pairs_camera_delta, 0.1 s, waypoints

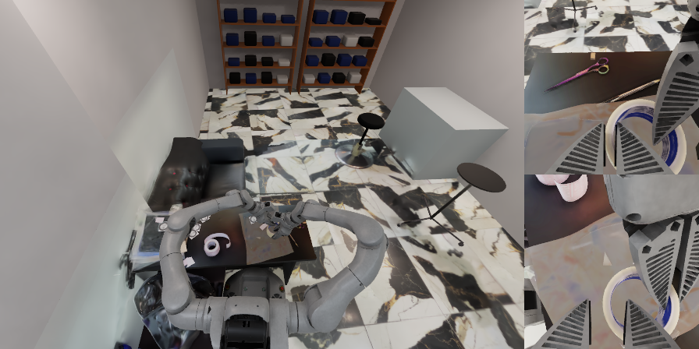R 74 355 1222, -38 55 74, 28 -69 66, 42. L 76 304 1285, 55 54 63, 7 73 -68, 13. Camera 1244, 3 -68 -73

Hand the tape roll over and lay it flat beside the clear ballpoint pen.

R: position x=-6 y=+3 z=+6 rotation rx=+0.1 ry=-0.1 rz=+0.2 | L: position x=+0 y=+0 z=-1 rotation rx=+0.1 ry=+0.1 rz=+0.0 grip=-13
